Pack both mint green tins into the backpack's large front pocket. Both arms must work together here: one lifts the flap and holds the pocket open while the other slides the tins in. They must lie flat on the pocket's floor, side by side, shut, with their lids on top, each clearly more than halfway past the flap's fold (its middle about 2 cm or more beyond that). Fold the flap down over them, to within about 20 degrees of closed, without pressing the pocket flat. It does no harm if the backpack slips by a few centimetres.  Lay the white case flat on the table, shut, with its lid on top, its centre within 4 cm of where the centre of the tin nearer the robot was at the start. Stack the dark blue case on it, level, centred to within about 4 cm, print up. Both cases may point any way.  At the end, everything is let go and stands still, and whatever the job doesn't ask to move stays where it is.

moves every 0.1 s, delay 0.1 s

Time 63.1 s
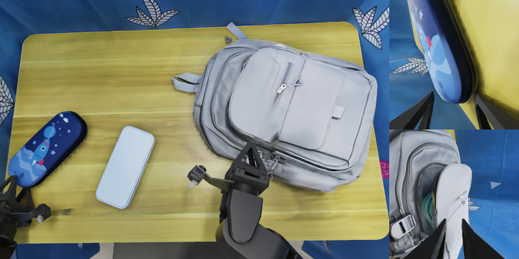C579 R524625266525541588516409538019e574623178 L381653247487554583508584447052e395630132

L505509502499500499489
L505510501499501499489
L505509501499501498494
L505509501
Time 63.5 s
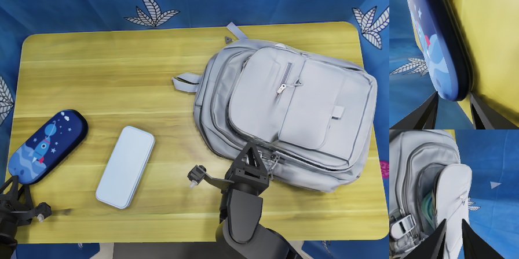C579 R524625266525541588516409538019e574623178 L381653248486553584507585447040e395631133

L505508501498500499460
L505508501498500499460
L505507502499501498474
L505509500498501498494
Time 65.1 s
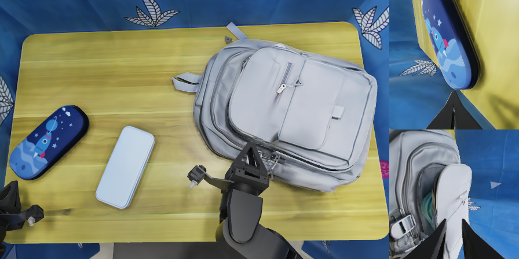C579 R524625266525541588516409538019e574623178 L384644247489557581509582444000e394632137

L496490501
L496491500
L496491500
L496492500
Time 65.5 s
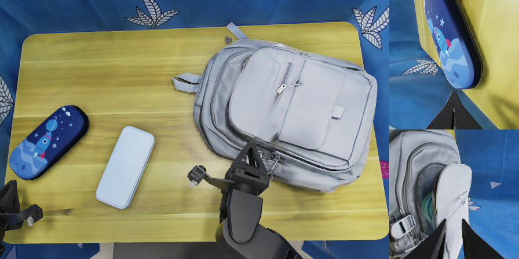C579 R524625266525541588516409538019e574623178 L384643247488556582509583444000e394632137

L498494500
L499498500
hold
hold
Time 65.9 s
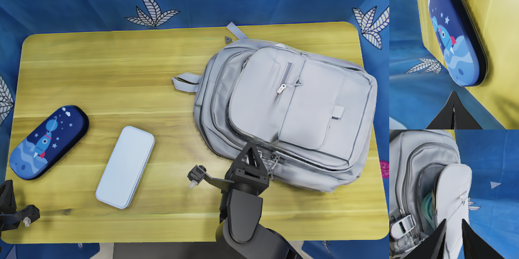C579 R524625266525541588516409538019e574623178 L383641248488555582508583445000e393632137

hold
L502503498500500500517
L504505497500501500517
L507509495499502500532
L508513493498501499520
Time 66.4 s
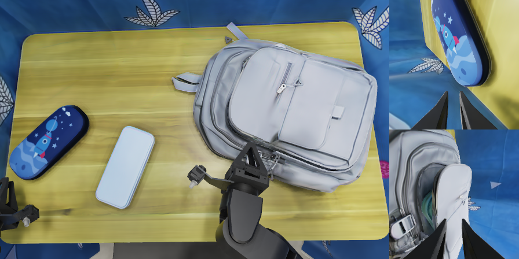C579 R524625266525541588516409538019e574623178 L383641248487553584507585447019e393631136

L509514494498501499528
L510514494498502499519
L508523498497501499512
L504531502497500499500
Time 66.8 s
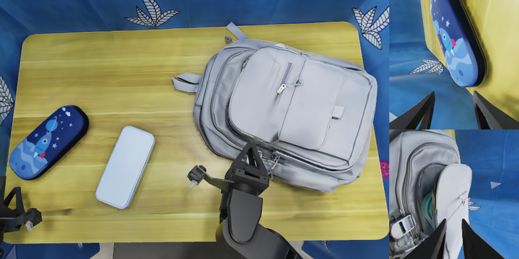C579 R524625266525541588516409538019e574623178 L384642247488552585505586449051e393630134

L503536505496500498500
L502535506496500498500
L503527506497500498500
L503522507497500499500
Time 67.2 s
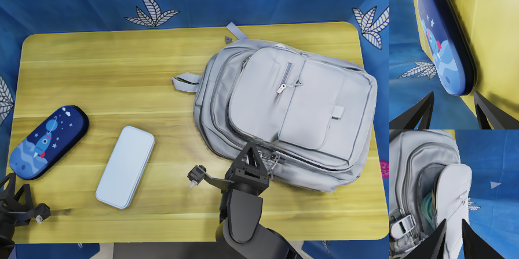C579 R524625266525541588516409538019e574623178 L384650249489553584506585447052e394631134

L504517508
L504515508
L503512509
L502510509
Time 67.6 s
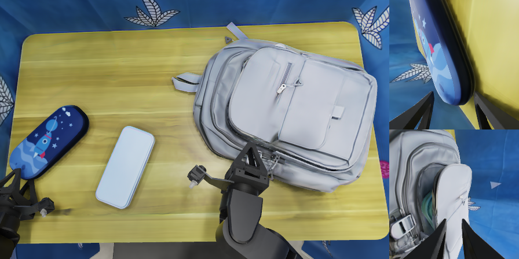C579 R524625266525541588516409538019e574623178 L384653251489553584506585447052e394632137

L502509509
L502510507
L503510504498500499496
L503510501
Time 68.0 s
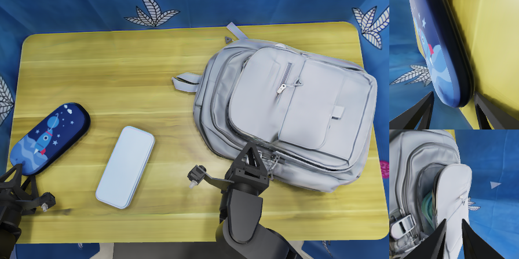C579 R524625266525541588516409538019e574623178 L384653254489553584507585447051e394632139

L503509500
L503509500
L503509500
L503508500
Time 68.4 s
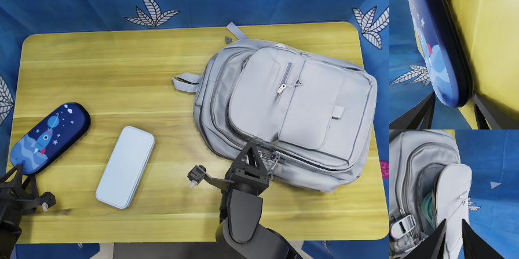C579 R524625266525541588516409538019e574623178 L384654254489554584507584447048e394633140

L502506501
L502504501
L502504501
L502504500
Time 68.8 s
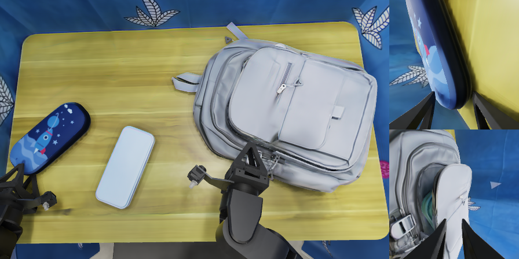C579 R524625266525541588516409538019e574623178 L384654255489554584507584447048e394633140

L501504500
L501504499
L501503499
L501504499
L501503499
L501503499
L501503499
L501505499
L501506499
L501507499499500500494
L501507498498500500495
L501504498500500500500
L501502498
